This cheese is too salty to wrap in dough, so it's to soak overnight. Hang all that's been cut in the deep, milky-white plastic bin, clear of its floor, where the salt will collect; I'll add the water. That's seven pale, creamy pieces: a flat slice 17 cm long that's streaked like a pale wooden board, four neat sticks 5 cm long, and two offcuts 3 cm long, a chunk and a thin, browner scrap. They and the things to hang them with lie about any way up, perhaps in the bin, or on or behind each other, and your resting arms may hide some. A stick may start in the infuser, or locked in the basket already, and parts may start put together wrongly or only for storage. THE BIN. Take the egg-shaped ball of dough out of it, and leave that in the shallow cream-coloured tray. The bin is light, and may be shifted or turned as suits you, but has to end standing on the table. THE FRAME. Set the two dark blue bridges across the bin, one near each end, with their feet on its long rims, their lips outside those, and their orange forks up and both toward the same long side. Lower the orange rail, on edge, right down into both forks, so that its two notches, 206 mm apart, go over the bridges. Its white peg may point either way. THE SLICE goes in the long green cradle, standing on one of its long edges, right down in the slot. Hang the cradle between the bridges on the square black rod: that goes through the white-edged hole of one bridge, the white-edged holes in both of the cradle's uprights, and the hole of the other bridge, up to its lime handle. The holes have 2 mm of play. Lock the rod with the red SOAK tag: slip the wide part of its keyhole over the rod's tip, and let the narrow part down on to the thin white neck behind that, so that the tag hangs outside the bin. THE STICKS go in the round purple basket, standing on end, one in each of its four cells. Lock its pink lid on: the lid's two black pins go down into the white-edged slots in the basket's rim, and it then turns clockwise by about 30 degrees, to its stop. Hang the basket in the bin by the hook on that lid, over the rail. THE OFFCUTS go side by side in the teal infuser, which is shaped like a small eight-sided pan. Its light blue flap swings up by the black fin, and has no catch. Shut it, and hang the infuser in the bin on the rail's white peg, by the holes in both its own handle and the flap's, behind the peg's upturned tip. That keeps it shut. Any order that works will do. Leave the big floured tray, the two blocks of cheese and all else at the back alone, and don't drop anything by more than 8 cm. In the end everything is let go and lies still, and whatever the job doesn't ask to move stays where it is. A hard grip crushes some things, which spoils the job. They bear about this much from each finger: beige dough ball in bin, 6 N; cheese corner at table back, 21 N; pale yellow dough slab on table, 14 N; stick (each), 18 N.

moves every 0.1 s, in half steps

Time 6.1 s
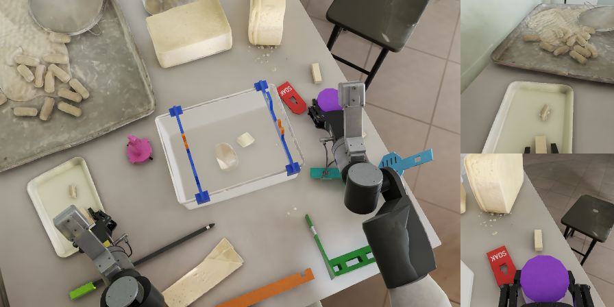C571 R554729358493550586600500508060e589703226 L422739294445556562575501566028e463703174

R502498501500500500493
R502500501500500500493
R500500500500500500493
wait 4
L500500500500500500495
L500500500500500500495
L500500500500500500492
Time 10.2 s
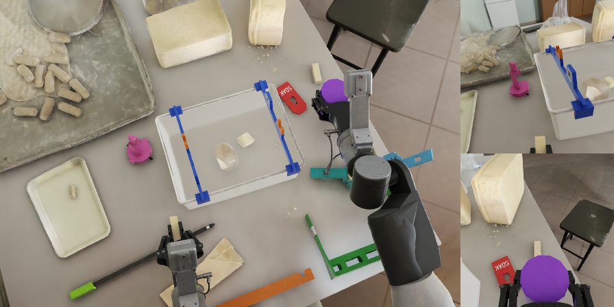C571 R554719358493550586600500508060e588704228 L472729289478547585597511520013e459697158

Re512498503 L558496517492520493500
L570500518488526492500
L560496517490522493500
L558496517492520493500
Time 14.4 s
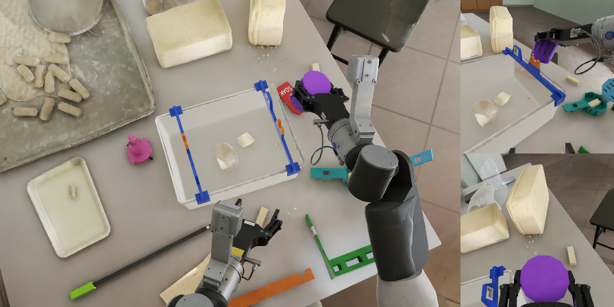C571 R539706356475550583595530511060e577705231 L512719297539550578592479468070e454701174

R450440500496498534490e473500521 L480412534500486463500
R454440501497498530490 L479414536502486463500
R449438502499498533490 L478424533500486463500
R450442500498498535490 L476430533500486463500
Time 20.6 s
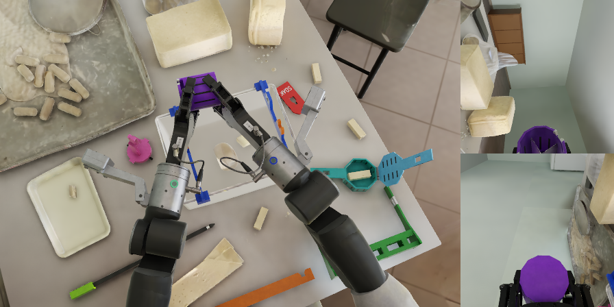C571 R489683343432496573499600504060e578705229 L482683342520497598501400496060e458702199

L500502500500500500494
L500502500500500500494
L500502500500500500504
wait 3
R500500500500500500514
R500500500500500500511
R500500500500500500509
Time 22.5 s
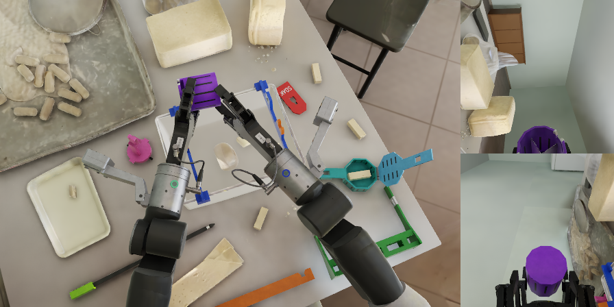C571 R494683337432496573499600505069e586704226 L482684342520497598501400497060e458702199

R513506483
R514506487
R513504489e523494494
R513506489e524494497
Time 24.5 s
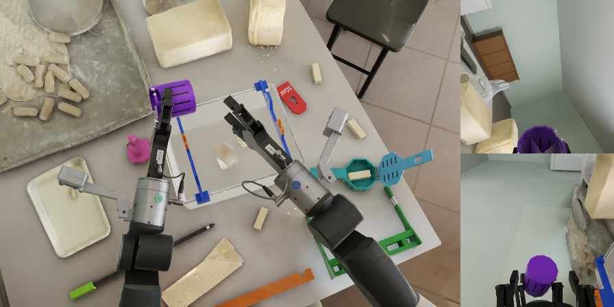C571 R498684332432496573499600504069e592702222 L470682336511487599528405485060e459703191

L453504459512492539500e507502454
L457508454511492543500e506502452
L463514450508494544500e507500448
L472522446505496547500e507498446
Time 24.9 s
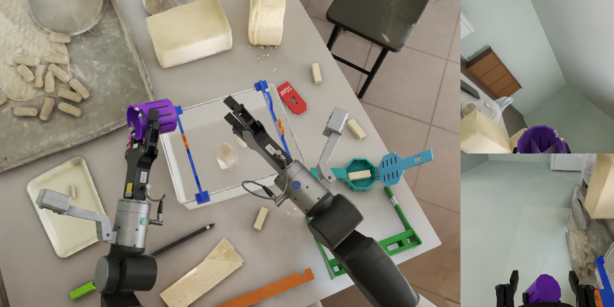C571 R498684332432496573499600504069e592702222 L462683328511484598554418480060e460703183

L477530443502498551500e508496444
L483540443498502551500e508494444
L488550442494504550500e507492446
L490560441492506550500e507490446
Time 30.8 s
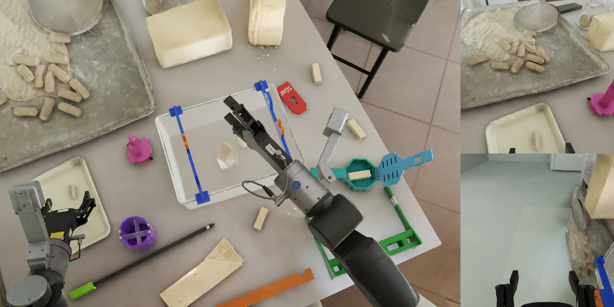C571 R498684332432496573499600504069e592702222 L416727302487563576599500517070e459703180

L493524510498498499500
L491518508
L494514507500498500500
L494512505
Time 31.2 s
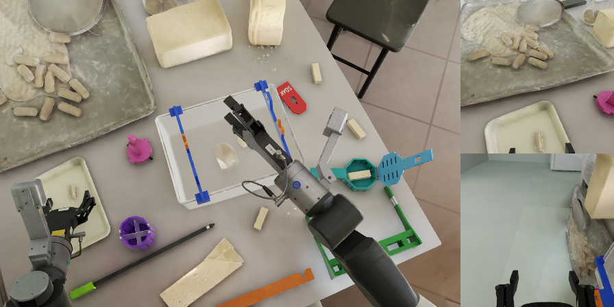C571 R498684332432496573499600504069e592702222 L415732303486564575598500518070e459703181

L496512505500498500500
L496512507
L496512507500498500500
L497506503
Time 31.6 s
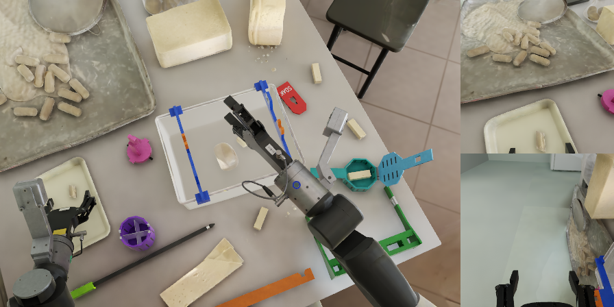C571 R498684332432496573499600504069e592702222 L414735304485565575598500520070e460703182

hold
L499496504
L499496504
hold
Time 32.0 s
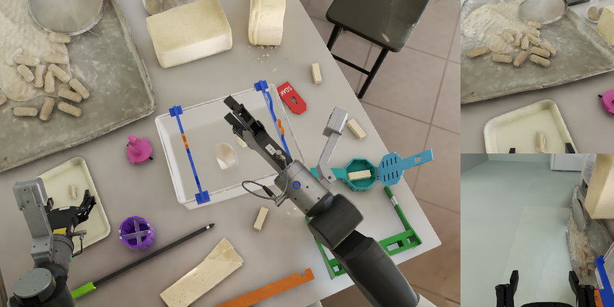C571 R498684332432496573499600504069e592702222 L414734304485564575598500520070e460703183

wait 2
R492492498502498501500e500500506
R472472490511492499500e497502516
R443440475523484500500e492504533
R415410457535478500500e489504551
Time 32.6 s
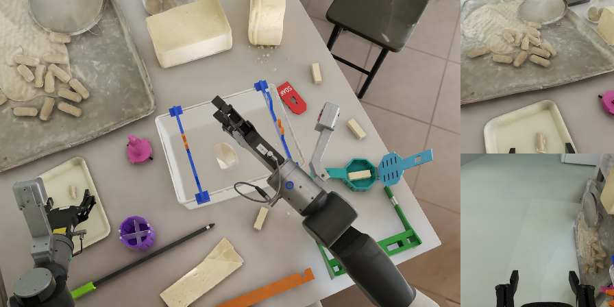C571 R491676329427489567499599515069e591703226 L414734304485564575598500520070e460703183

R394388434548472499500e487504567
R378374402558464500500e483500580
R371374369567458499500e480494592
R373384336576454497500e478486604
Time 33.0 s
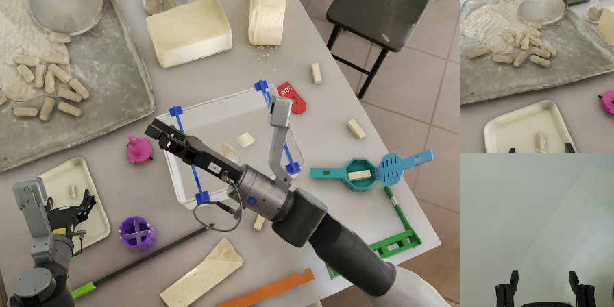C571 R467652307413466536491583555069e588702242 L414734304485564575598500520070e460703183

R384406304581448494500e478476612
R399442279586444490500e477464616
R422490267591442487500e478452619
R450544269595442482500e481440617
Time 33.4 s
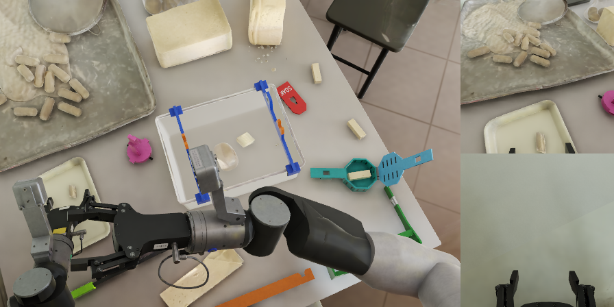C571 R449644262408469478466538586069e584695264 L414734304485564575598500520070e460703183

R481602291597442474500e484428612
R512650329596442470500e486416606
R542690383594446463500e491408597
R569714443592452456500e495400588
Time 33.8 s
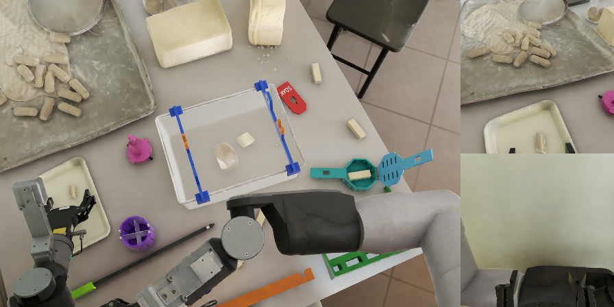C571 R453677230425520437435493576069e582679284 L414734304485564575598500520070e460703183

R592718506589458453500e499396577
R611708563585464450500e504394564
R624686611580472448500e508394552
R631654644573480450500e511398541
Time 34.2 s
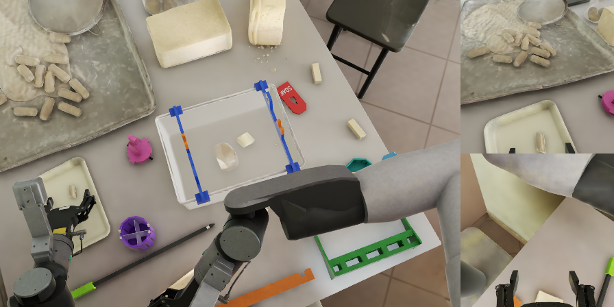C571 R473713239453571447416483551069e582661295 L414734304485564575598500520070e460703183

R633618666566486450500e514404529
R630582669559492453500e513412520
R618552661552496459500e515422515
R606528643544500465500e514434508
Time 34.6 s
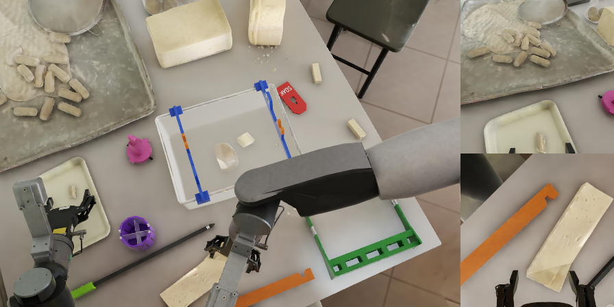C571 R502733274488598484408495538069e585643299 L414734304485564575598500520070e460703183

R588512619535502473500e513446504
R566502588525502480500e512460501
R541498553516502488500e506476500
R516498523507502496500e504490501
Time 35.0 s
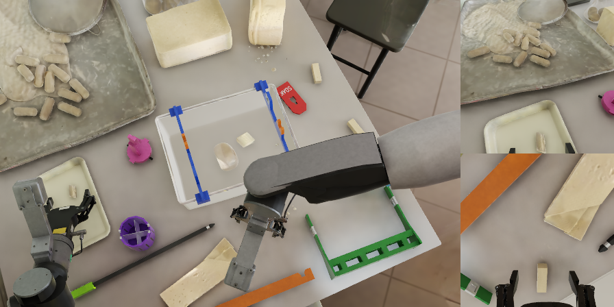C571 R513734289499600499408500538069e587636300 L414734304485564575598500520070e460703183

R505500506
hold
hold
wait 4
R500510500500500500460 L498508508500500500460
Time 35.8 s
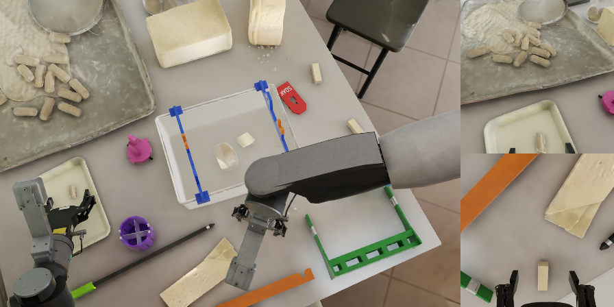C571 R514734290500600500408500539064e587636300 L414735305485564575598500520064e460703183

R500520500500500500460 L497514516500502500460
R500524500498502499469 L497516518500502500469
R499520498498502499489 L498510514500502500488
R499516498e487494502 L497508510
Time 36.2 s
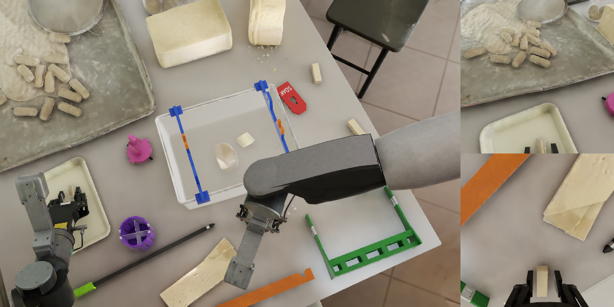C571 R513738290499600499408500540028e586638300 L413737308485564575598500519028e459703185

R501516498e484492504 L497508510
R501514502 L497510510
R500514500 L499510510
R501512498 L500508508
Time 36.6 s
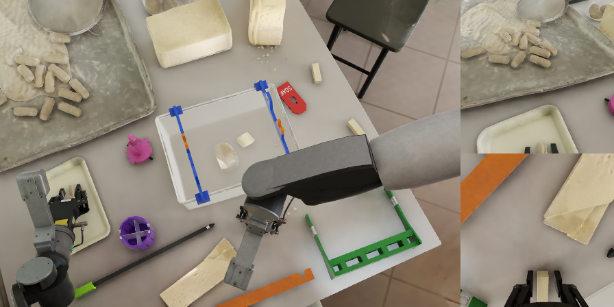C571 R514741290500600500408500540028e585637300 L413739309485564575598500519028e458703187

R501508498 L501504504
R501504498
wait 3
R500502500500500500495 L500500500500500500495
R500500500500500500495 L500500500500500500495
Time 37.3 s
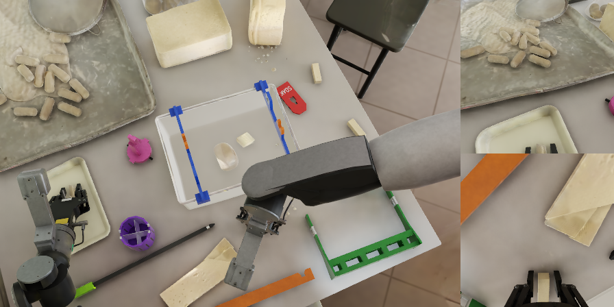C571 R514741290500600499408500540026e584638300 L413739310486564575598500519026e458703187

R500500500500500500492 L500500500500500500492
R500500500500500500492 L500500500500500500492
R500500500500500500492 L500500500500500500492
R500500500500500500492 L500500500500500500492
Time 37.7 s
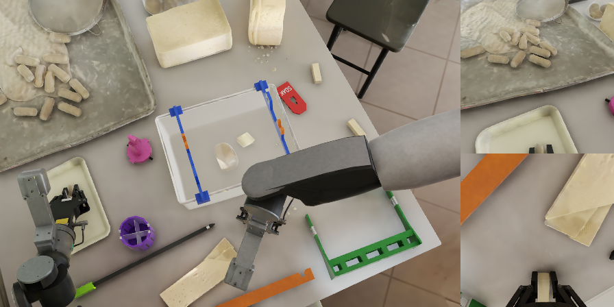C571 R514741290500600499408500540015e584638300 L413739310486564575598500519015e458703187

R500500500500500500494 L500500500500500500493
hold
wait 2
R500500500500500500507
L500500500500500500506
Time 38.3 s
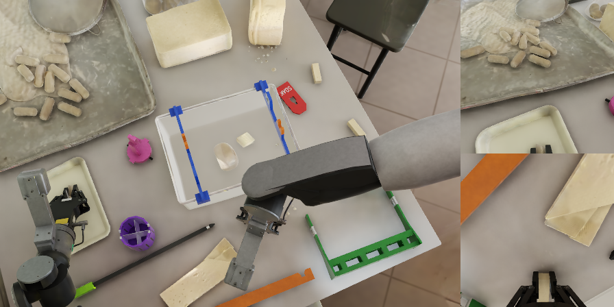C571 R514741290500600499408500540013e584638300 L413739310486564575598500519013e458703187

hold
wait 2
R494468500499502504500 L500472500
R485438500496506505500 L500444500
R464436502493514517500 L499450504
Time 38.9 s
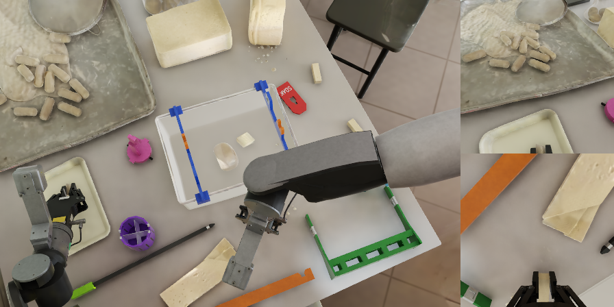C571 R512735289497600497409498542013e587636300 L413734310485564575598501519013e458703188

R451456505488520526500 L497478503
R452468501485522529500
R451470498484522527500
R451470498484522527500
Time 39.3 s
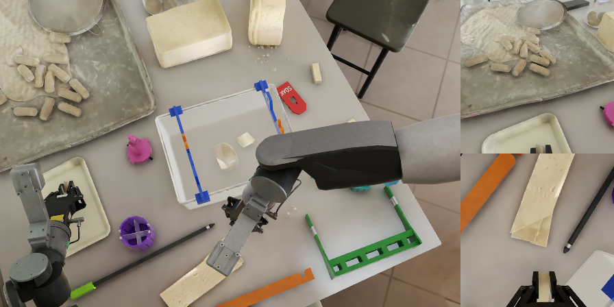C571 R501728289477597488418487556014e593638298 L413732310485564575598501519013e457703188

R450470500484522527500
R452472501484524527500
R452470501484524527500
R452472499484522527500
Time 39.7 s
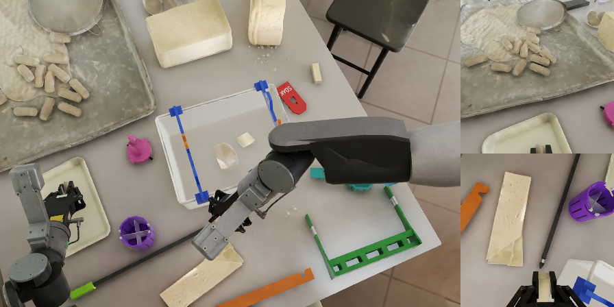C571 R491722288456588483432480570014e598643296 L413732310485564575598501519013e457703188

R452472499486522527500
R453476497484522527500
R454476495484522527500
R453482497484522527500
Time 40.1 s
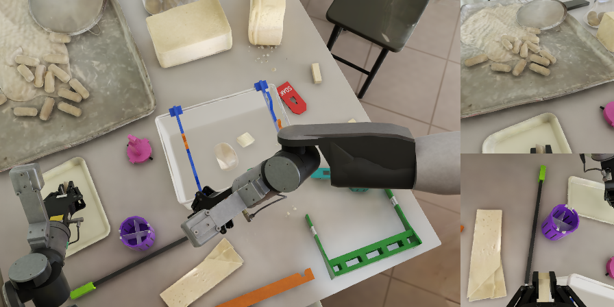C571 R481717288437576483448476582014e601649294 L413732310485564575598500519013e457703188

R453484497484522527500
R455490497482522526500
R455492497482522526500
R455496497484522527500
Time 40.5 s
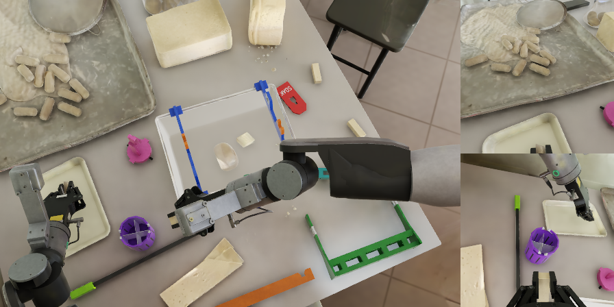C571 R471714288421560487467477592014e601656291 L413732310485564575598500519013e457703188

R452498494484520527500
R454500493482520526500
R452498494482522526500
R454500495482522526500
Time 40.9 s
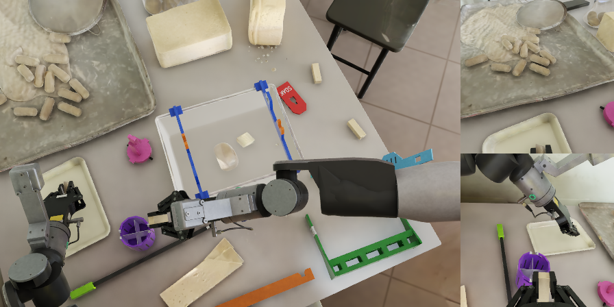C571 R461713288410542494486483598014e599665288 L413732310485564575598500519013e457703188

R452500494482520526500
R472502496490512514500
R476502495490510512500
R470496502491514516500
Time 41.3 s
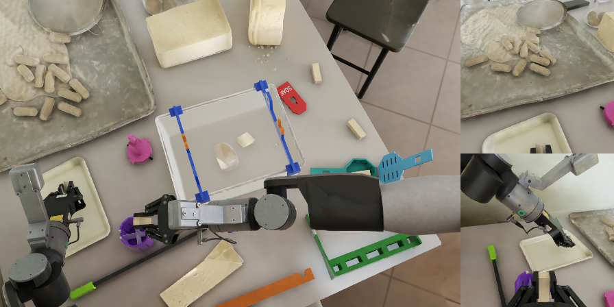C571 R455713287405532500496489599014e596671286 L413732310485564575598500519013e457703188

R470500496489514516500
R482500497493508510500
R485498500493506508500
R484496504495508509500
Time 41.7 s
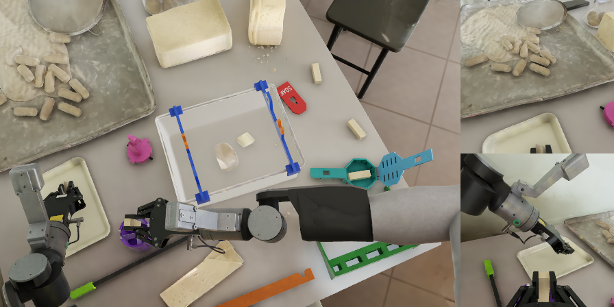C571 R450713287403523505504495600014e593677283 L413732310485564575598500519013e457703188

R485498500495506509500
R485500500496506507500
R486498504496508507500
R485496500495506509500
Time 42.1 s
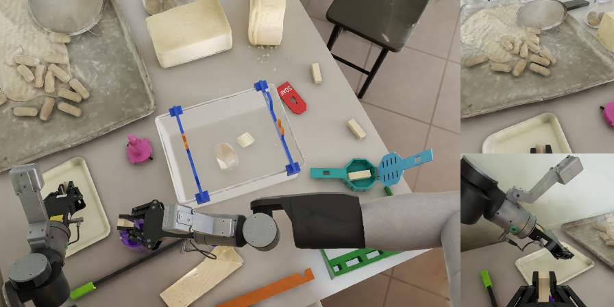C571 R448712287402518509509498600014e590679281 L413732310485564575598500519013e457703188

R489498501496504507500
R493500502
R497498503
R499496504
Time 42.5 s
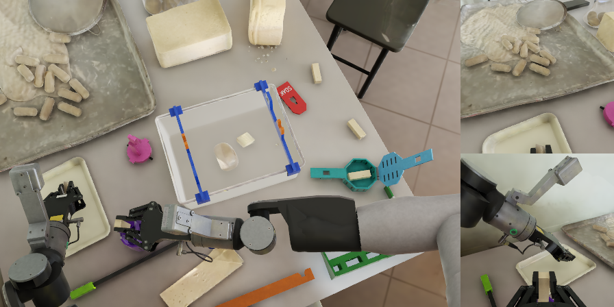C571 R446713286402515510510500599014e589681280 L413732310485564575598500519013e457703188

R501496504
R501496504
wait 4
R498514499
R496526499
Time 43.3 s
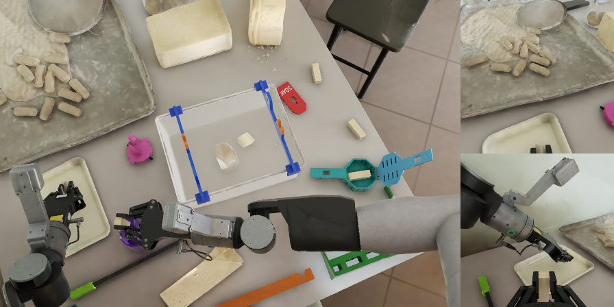C571 R446713287402515511511500599014e589681280 L413732310485564575598500519013e457703188

R497524497
R497524495
R497522497
R497526497
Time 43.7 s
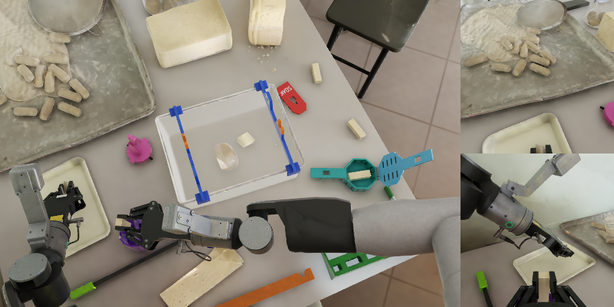C571 R446717288402515511511500599014e588683279 L413732310485564575598500519013e457703188

R499516496
R499514496
R502516494
R502520494
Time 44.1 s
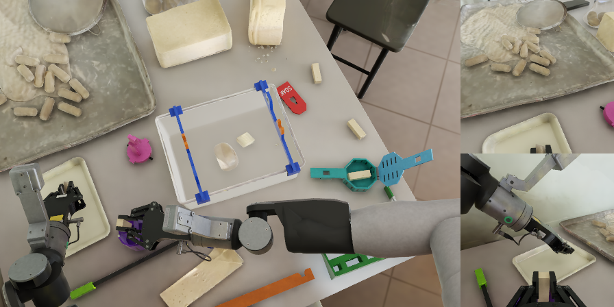C571 R446719288402515511511500599014e587683279 L413732310485564575598500519013e457703188

R502520494
R502518494
R500512494
R499506496
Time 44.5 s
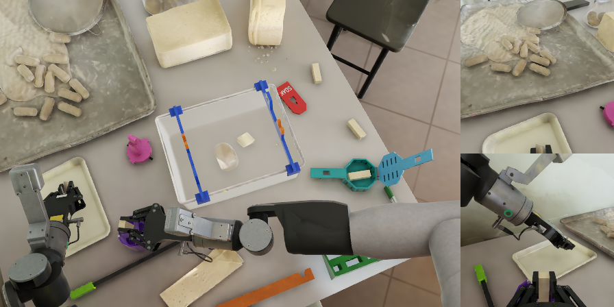C571 R446722287402515511511500599014e587684278 L413732310485564575598500519013e457703188

R499504496
R499504496
R499504496
R499502496
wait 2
R501502498501500498514
R500500500500500500511
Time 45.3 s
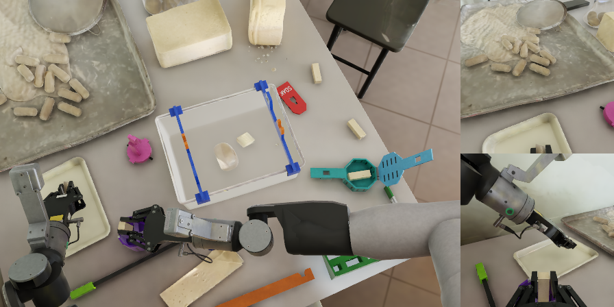C571 R446722287402515510511500599020e586684278 L413732310485564575598500519013e457703188

R500498500500500500507
hold
hold
hold
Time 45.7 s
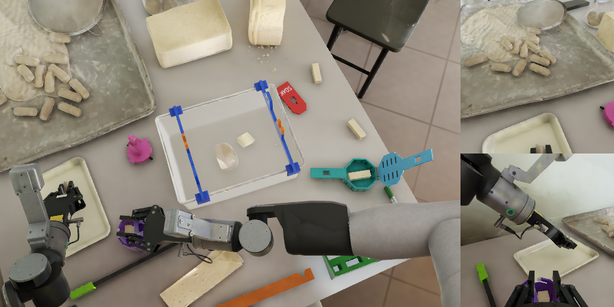C571 R446722287402515510510500599024e588683279 L413732310485564575598500519013e457703187

R523476500 L530476490509512505500
R544454500501500496500 L562452479519524507500
R569442514500498485500 L577448470522530511500
R583438524501496475500 L578450468522532511500
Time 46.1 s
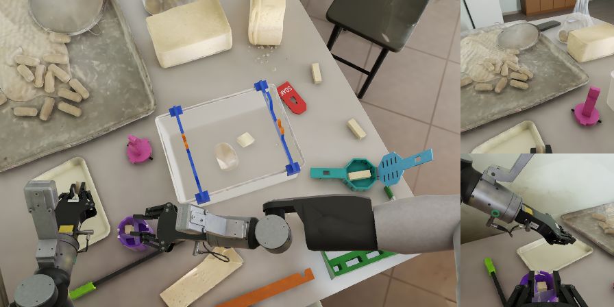C571 R454716286403521509509501600024e595679280 L422723307494554584600504505013e458702178

R581444530503498474500 L569456470518528509500
R569452526504498478500 L557464475515522506500
R564462523504496478500 L552466478513520506500
R564470525504496478500 L555470476513518506500
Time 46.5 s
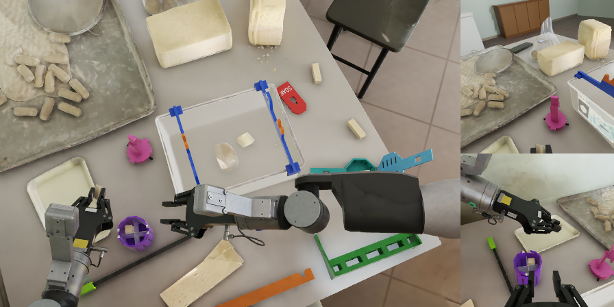C571 R470708291409541506506498600024e610664283 L436713302508542590599511487013e458700167

R564474525504498478500 L561474476512518503500
R566478525502498478500 L567478476510518501500
R541482518501498488500 L544486484506510500500
R540486520503498488500 L546502484504504495500
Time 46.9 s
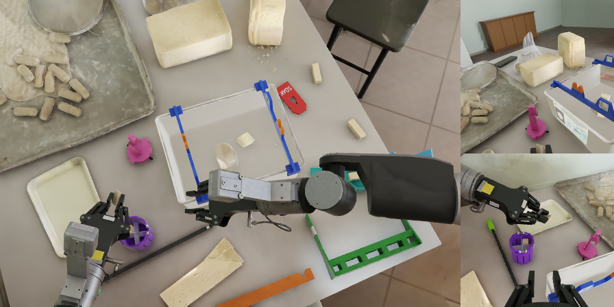C571 R481705294415552505504496600024e617655282 L447709299516536592597512478013e460698160

R552494515502498480500 L561508482502504492500
R562490524502498478500 L577512479499504489500
R539488517502498486500 L552506486500502494500
R542492520502500486500 L549516487497498489500
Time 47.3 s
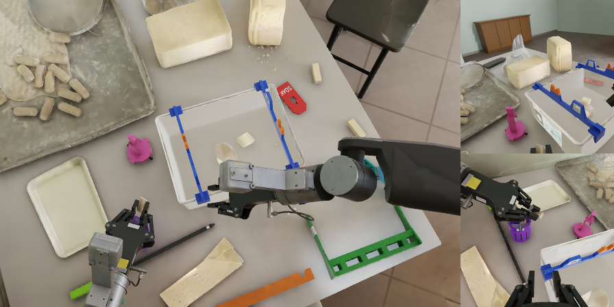C571 R492705297423564504501496600024e621649281 L458711295519535592597507477013e466697156

R554496516501498482500 L556528487494494486500
R562494524504498478500 L569536485490494483500
R541494518504498487500 L549524489493496488500
R541494518502498486500 L547526489493494488500
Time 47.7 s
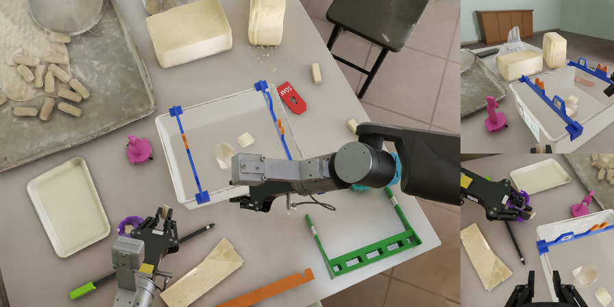C571 R502705300432573502498495600024e625645279 L469716293519538591598497481013e474696154

R555498518501498482500 L553534488490490485500
R561496526502498478500 L568542486487492482500
R543498519503500484500 L548528491491494487500e509494490
R541496518502500486500 L548528491491496489500e496496493
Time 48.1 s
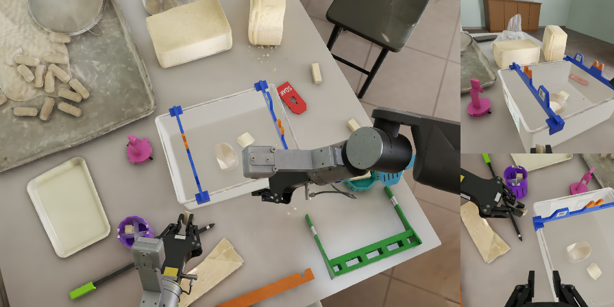C571 R512704303442581502496495600024e627641277 L479722291518542589598486487013e480695152

R556500516501496482500 L559534490490500493500
R564500523502498478500 L573538492488500490500
R543498519503500484500 L549528495490500493500
R541500516500500485500 L552522499490506499500e485508510
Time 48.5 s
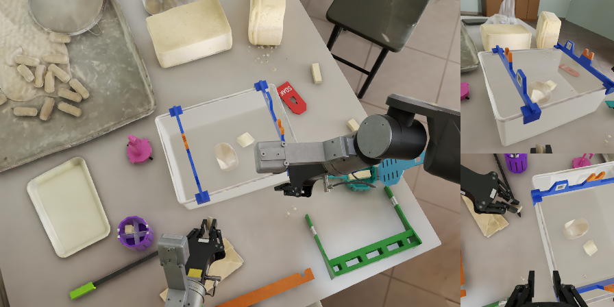C571 R521704305452588502494494600024e628639276 L489727290520547586597480488013e483695152

R555504518499498481500 L562520503491510504500e474514517
R566504523502498478500 L577522506490514505500
R541502516502498486500 L551514504493510504500
R544508515500500485500 L543506508494512507500
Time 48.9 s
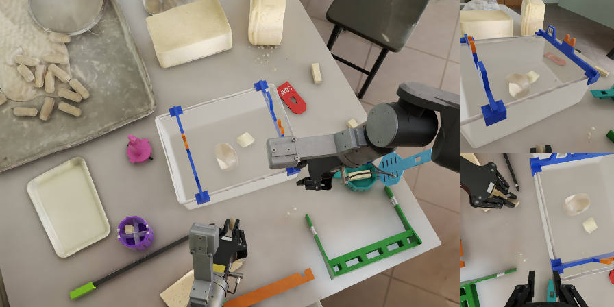C571 R533706308465594501490495599024e629637275 L501731291524554581597483482013e479697157

R560518517500498477500 L547504511494518513500e466520538
R567520521501498475500 L556502514494522513500e461522547
R561528520500498477500 L550502514496522515500
R559536519500498479500 L550502514496522515500
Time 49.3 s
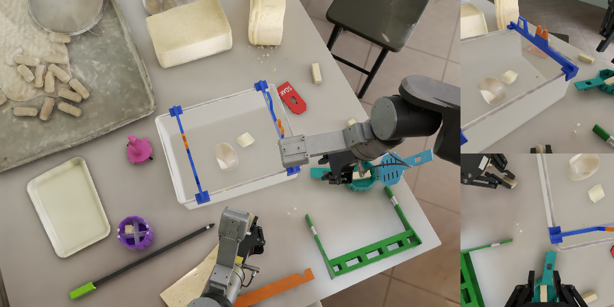C571 R546711312481598501488497599024e629636275 L511732293530560574595491469013e474701165

R558540515500498479500 L550502514496522515500
R554544514499498481500 L538510513497516512500
R551550513499496481500 L526520510498510508500
R545552511499498483500 L517526505498508506500
